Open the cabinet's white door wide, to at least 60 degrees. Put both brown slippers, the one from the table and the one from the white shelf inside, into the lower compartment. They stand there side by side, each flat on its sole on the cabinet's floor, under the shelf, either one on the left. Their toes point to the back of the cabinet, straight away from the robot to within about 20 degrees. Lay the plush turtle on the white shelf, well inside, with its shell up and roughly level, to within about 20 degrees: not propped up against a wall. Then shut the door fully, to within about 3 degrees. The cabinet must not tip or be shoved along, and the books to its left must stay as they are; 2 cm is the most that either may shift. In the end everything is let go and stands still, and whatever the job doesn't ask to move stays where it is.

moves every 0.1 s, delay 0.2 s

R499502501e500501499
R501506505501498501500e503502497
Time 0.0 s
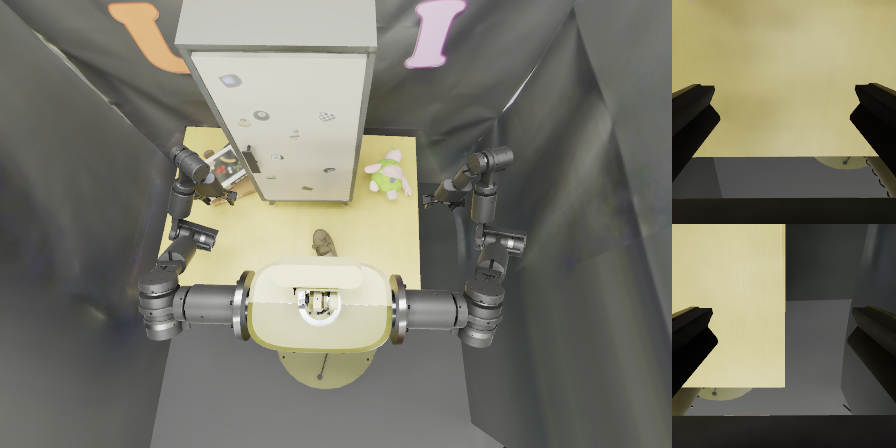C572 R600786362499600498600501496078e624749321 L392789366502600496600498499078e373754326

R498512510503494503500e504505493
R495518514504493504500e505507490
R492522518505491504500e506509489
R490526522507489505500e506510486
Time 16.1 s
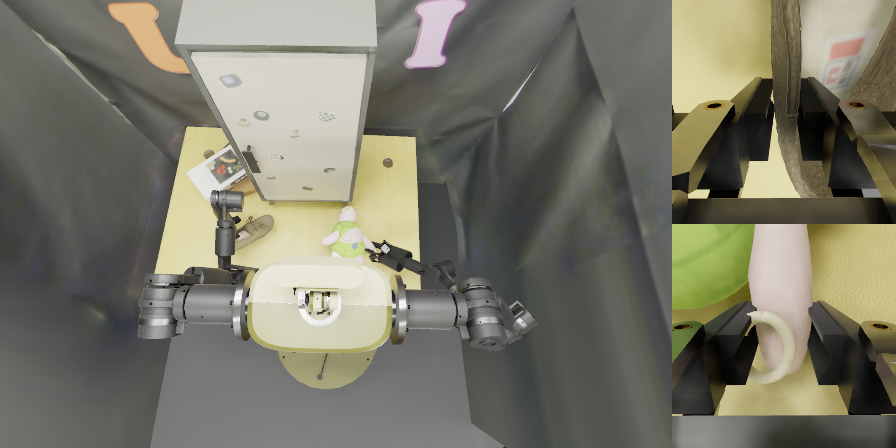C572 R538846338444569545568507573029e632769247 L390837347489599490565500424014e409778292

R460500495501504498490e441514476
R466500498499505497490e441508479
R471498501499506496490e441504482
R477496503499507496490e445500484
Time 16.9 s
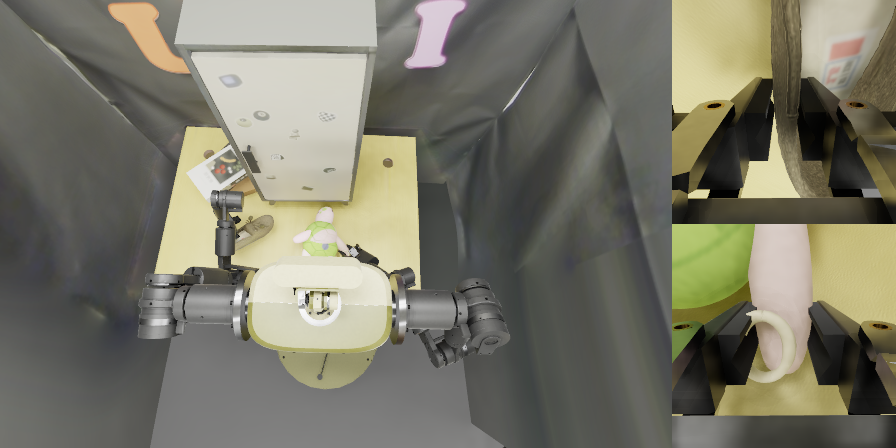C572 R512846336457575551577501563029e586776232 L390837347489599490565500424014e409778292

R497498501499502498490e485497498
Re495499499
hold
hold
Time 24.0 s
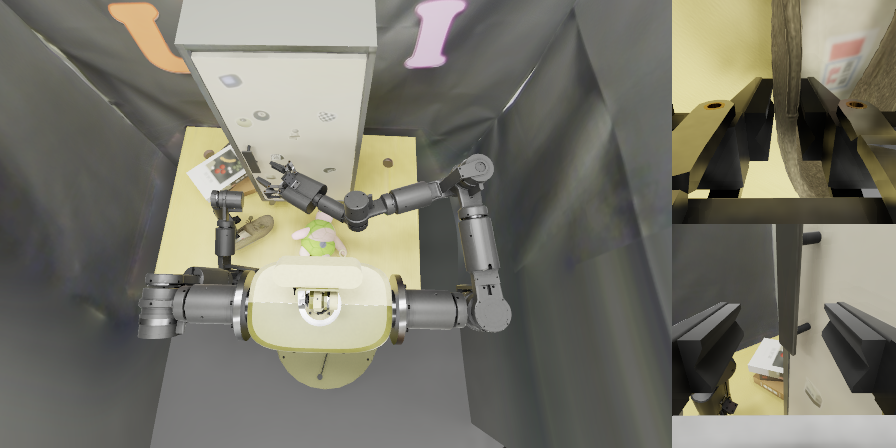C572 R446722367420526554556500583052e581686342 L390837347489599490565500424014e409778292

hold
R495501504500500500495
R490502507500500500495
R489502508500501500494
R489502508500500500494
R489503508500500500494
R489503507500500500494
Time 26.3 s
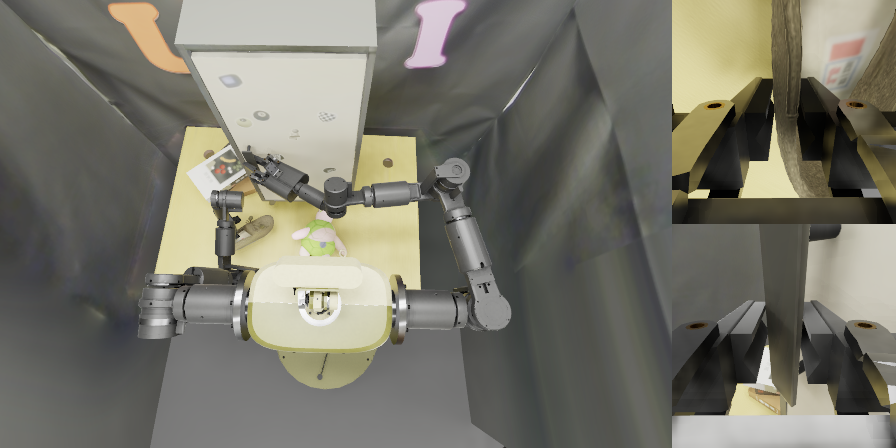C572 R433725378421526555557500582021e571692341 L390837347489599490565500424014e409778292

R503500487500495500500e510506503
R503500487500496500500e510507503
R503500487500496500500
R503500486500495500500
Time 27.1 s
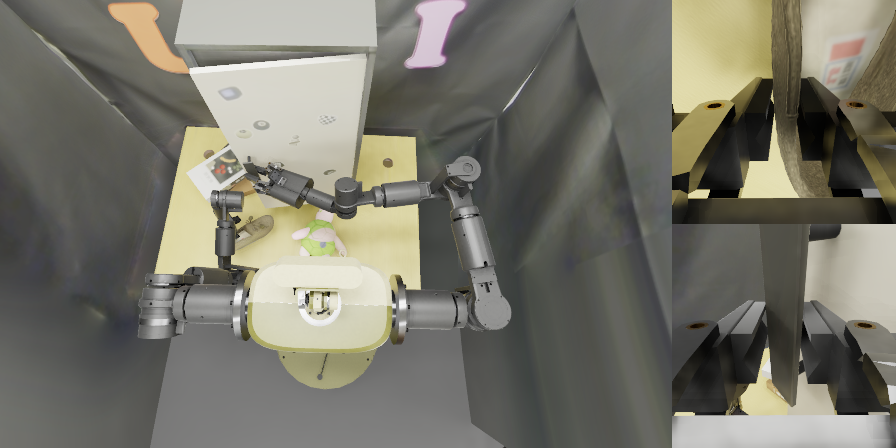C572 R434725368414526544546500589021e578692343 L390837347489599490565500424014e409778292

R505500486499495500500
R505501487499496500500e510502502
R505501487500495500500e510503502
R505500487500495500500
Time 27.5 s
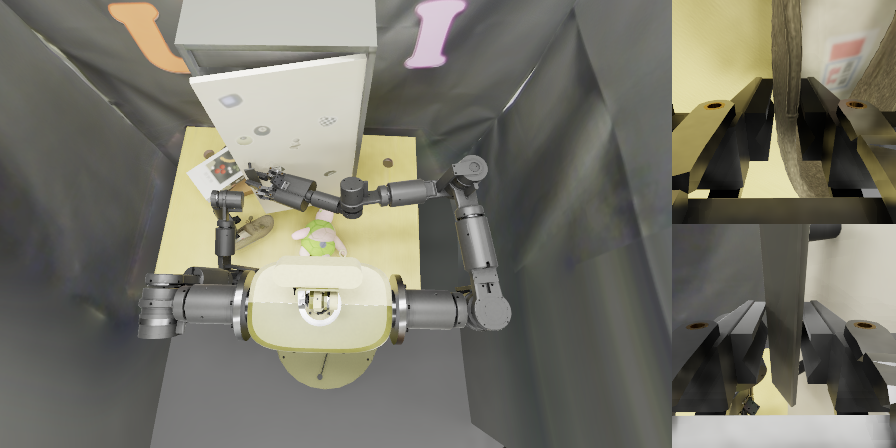C572 R436725361411526537538500592021e582691343 L390837347489599490565500424014e409778292

R505499487500495500500
R504500490500496500500
R504500490500496500500
R506500488500496500500
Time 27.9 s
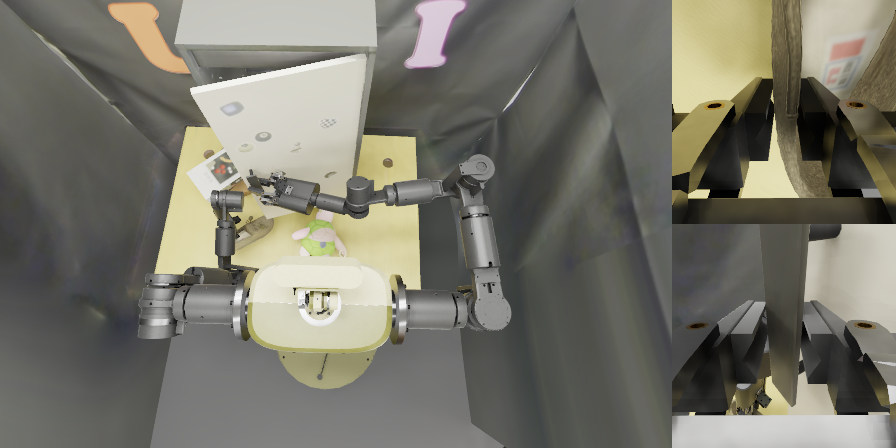C572 R438725357409526531532500595020e585690343 L390837347489599490565500424014e409778292

R507500488500496500500
R506500488500495500500
R506500488500495500500
R507500488500495500500
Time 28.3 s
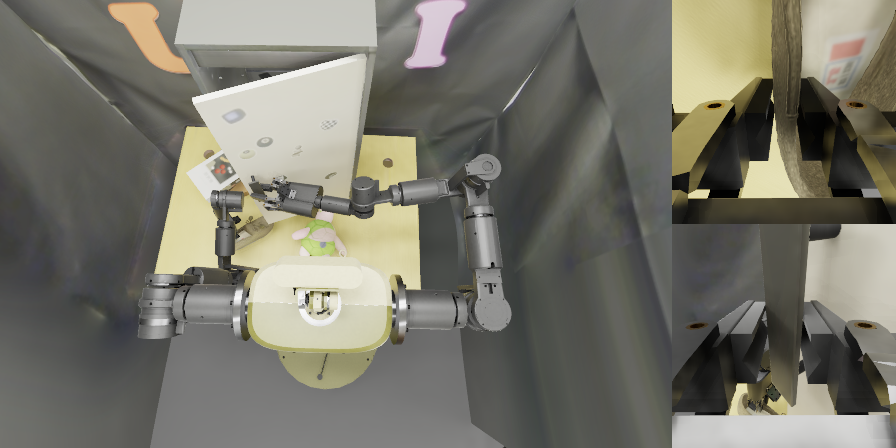C572 R440725351407526525526500597021e589688343 L390837347489599490565500424014e409778292

R507500488500495500500
R505500491500496500500
R506500491500496500500
R508500489499495500500
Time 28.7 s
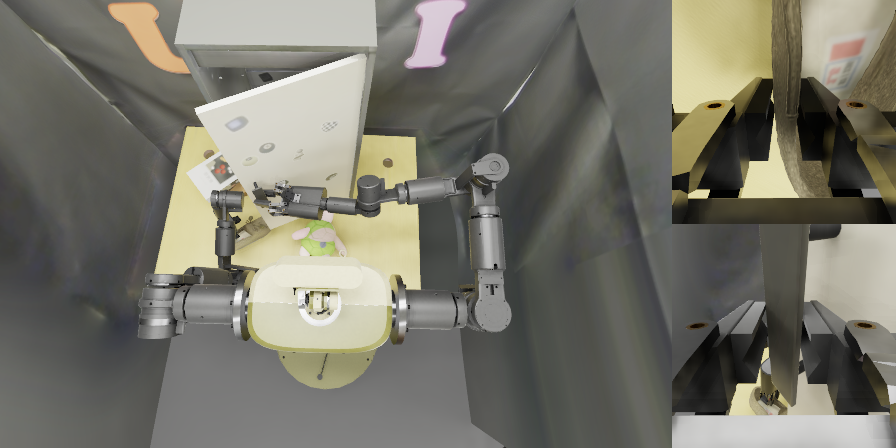C572 R443725346405526518519500598020e593685343 L390837347489599490565500424014e409778292

R508500488499495500500
R508500489500495500500
R509500489500495500500
R508499489500496500500
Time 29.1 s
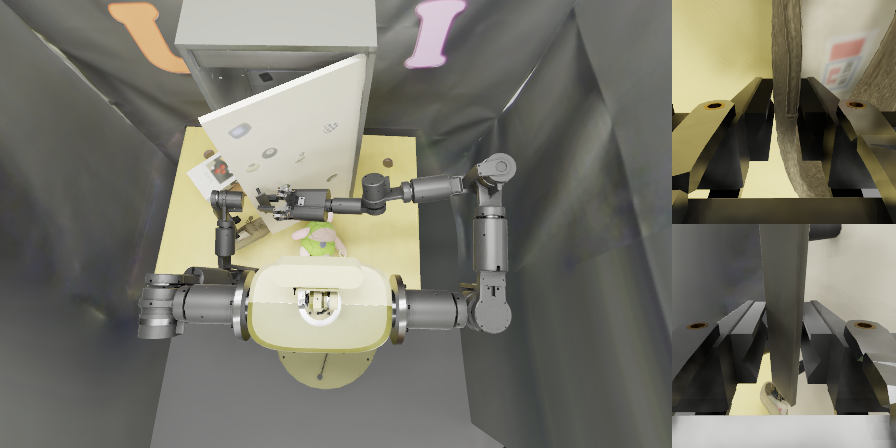C572 R446725341404526511511500599020e596681342 L390837347489599490565500424014e409778292

R508500489500496500500
R507500491500496500500
R507500492500496500500
R509500490500495500500
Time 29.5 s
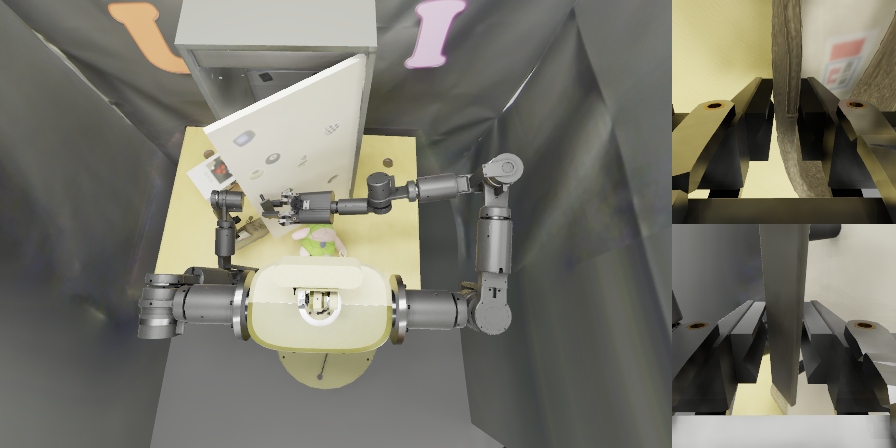C572 R449725336404526505505500600021e598678341 L390837347489599490565500424014e409778292

R510499490500495500500
R509499490500495500500
R509500490500495500500
R510500491500495500500
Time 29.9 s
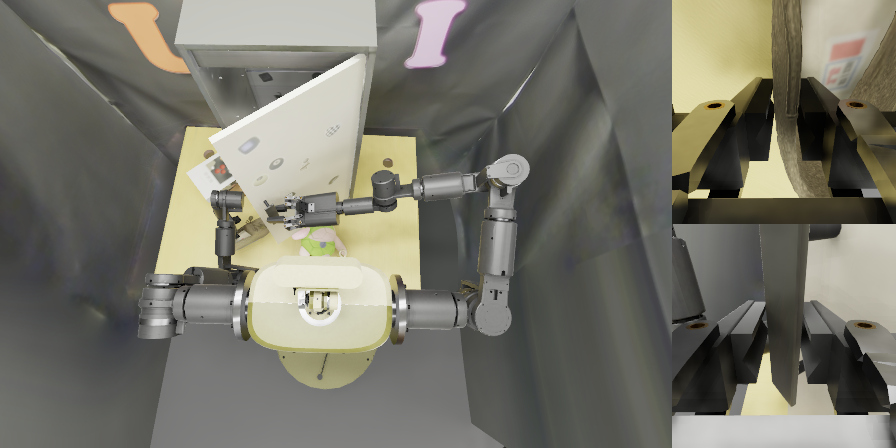C572 R453725332403526497497500600020e601673339 L390837347489599490565500424014e409778292

R510500490500495500500
R508500492500497500500
R508500493500497500500
R510500492500495500500
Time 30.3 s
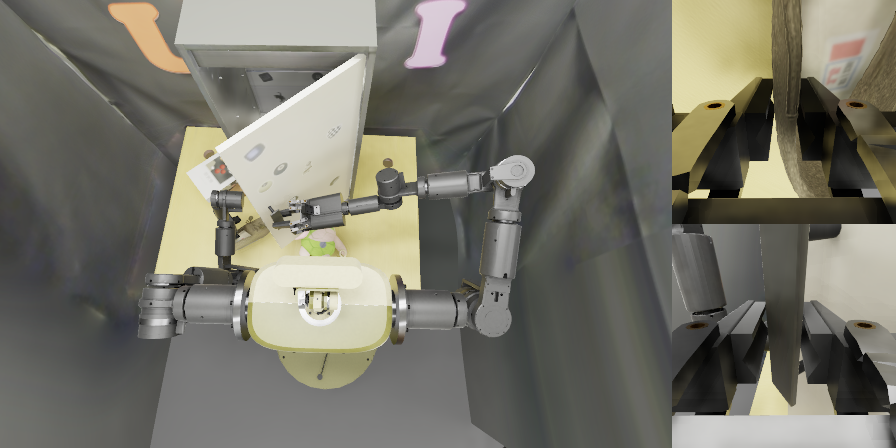C572 R457725328404526491490500600020e603669337 L390837347489599490565500424014e409778292

R511500492500495500500
R511500492500495500500
R511500492500495500500
R511500492500495500500
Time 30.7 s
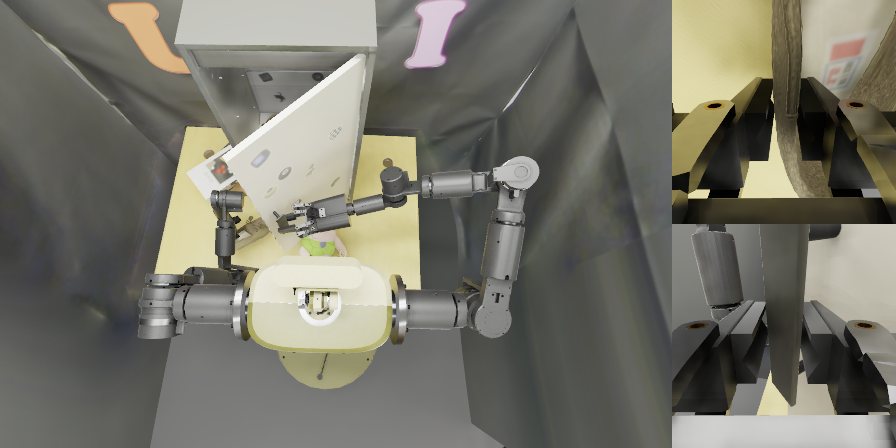C572 R461725324405526484483500599021e604667336 L390837347489599490565500424014e409778292

R511500491500495500500
R509500493500496500500
R509500494500496500500
R512500493500495500500
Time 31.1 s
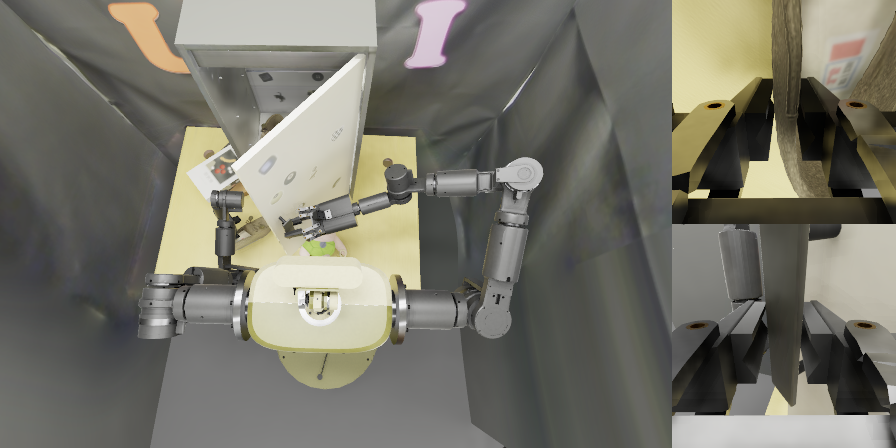C572 R466725320406526477476500597020e606665334 L390837347489599490565500424014e409778292

R512500493500495500500
R512500493500496500500
R513500493500495500500
R512500494500495500500e501494497
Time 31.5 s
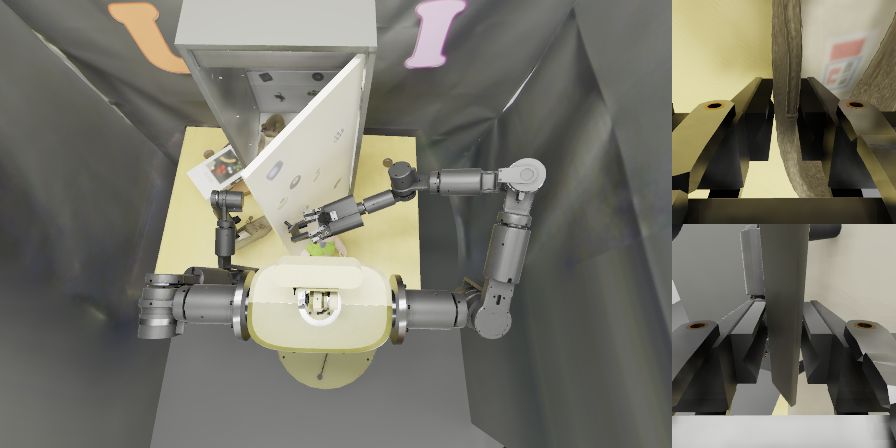C572 R470725317408526470469500595020e608663333 L390837347489599490565500424014e409778292

R512500493500495500500
R510499494500496500500
R510500496500496500500
R512500495500496500500
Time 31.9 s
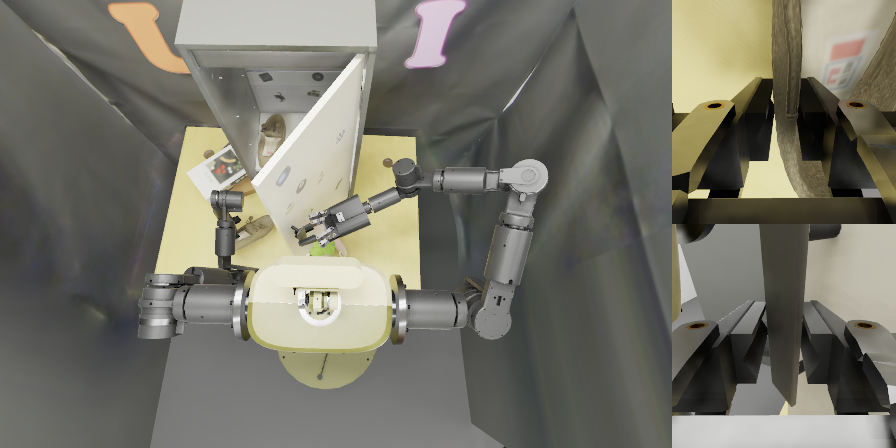C572 R476725314410526464462500593021e609662332 L390837347489599490565500424014e409778292

R513500494500495500500
R513500495500495500500
R513500495500495500500
R513500495500495500500
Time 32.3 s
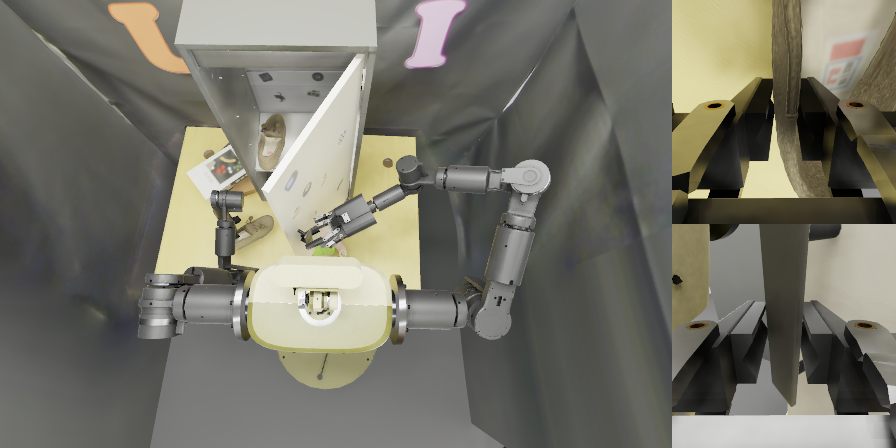C572 R481725312413526457456500590021e610661332 L390837347489599490565500424014e409778292

R513500495500495500500
R510500496500496500500
R511500496500496500500
R513500496500495500500
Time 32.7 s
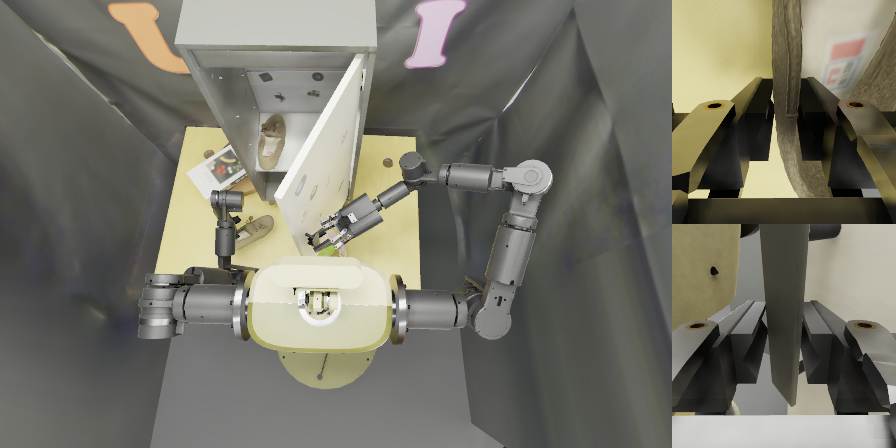C572 R487725309417526451449500586021e611661331 L390837347489599490565500424014e409778292

R514500497500495500500
R514500497500495500500
R514500497500495500500
R513500497500496500500
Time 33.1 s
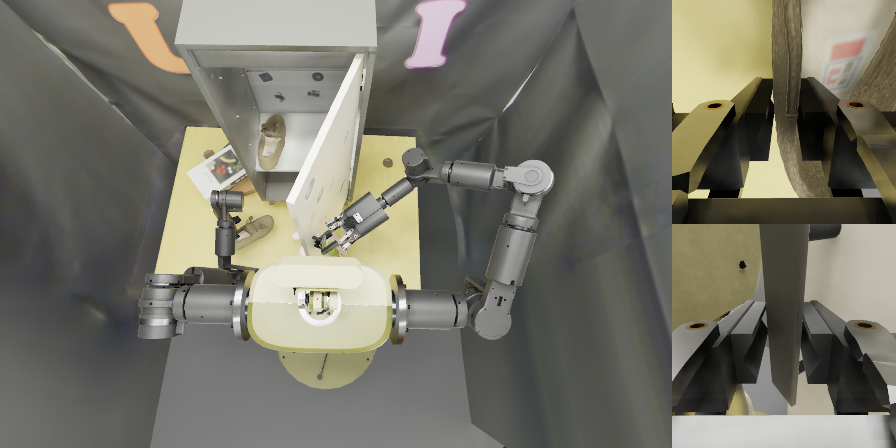C572 R492725308421526445443500582020e612661331 L390837347489599490565500424014e409778292

R513500497500495500500
R511500498500496500500
R511500498500496500500
R513500499500496500500
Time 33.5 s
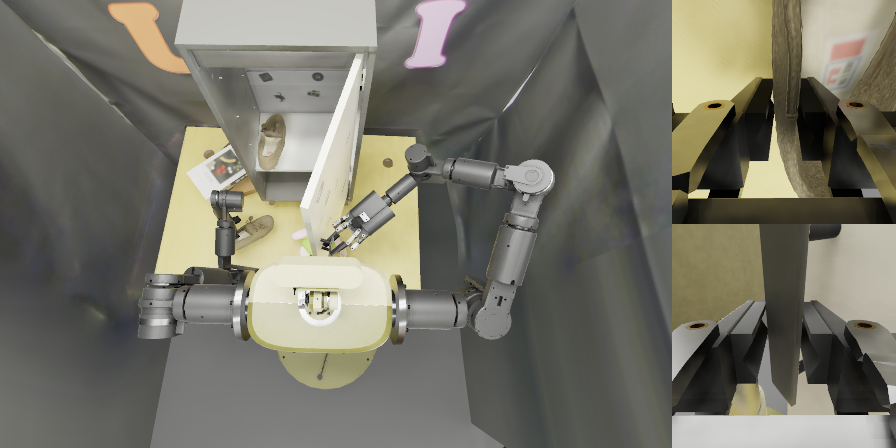C572 R497725306425526440438500578021e613662331 L390837347489599490565500424014e409778292

R514500498500495500500
R514499499500495500500
R514500499500495500500
R514500499500495500500
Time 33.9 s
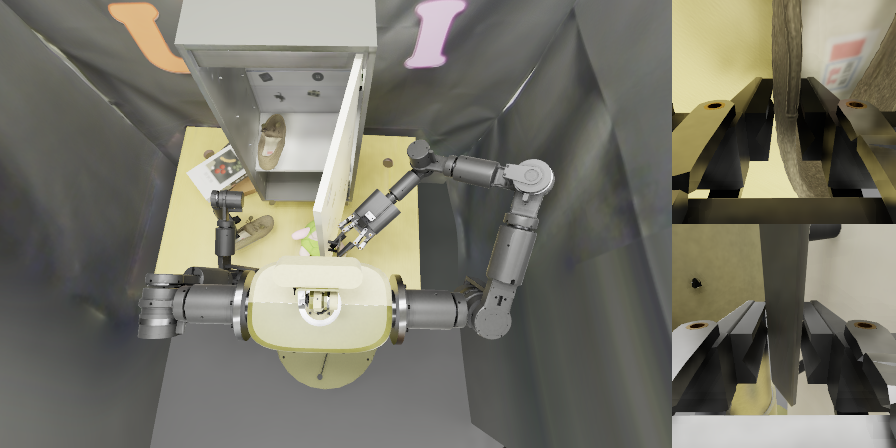C572 R503725305429526435432500573021e613662331 L390837347489599490565500424014e409778292

R513500499500495500500
R511500499500496500500
R510500500500497500500
R510500500500497500500
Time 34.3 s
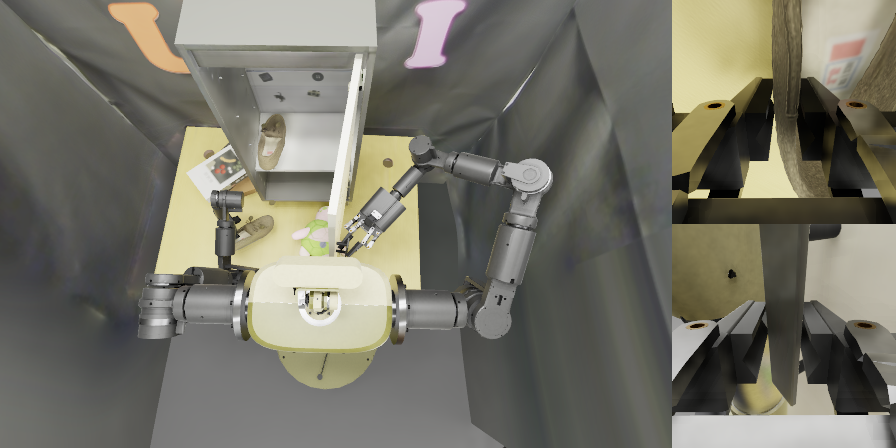C572 R509725305434526429427500568021e613663332 L390837347489599490565500424014e409778292

R509499500500497500500
R508499501500497500500
R507500501500497500500
R506500500
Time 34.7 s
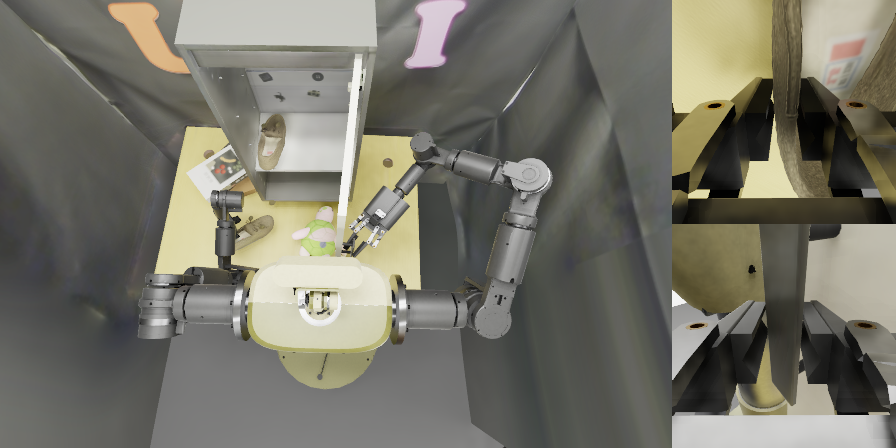C572 R513725305438527427424500565021e613664332 L390837347489599490565500424014e409778292

R506499500499498500500
R506500501
R504500501500498500500
R504500500
